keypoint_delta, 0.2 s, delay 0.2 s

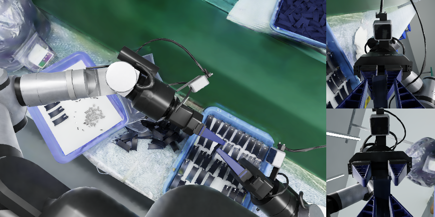R 139 658 129, -68 -40 62, -9 88 46, 17. L 139 644 152, 87 30 -40, 10 -88 -46, 35. Camera 898, 0 94 34, 100 0 0

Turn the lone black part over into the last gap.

R500500500501506504502494498 L483496509499496497498504501
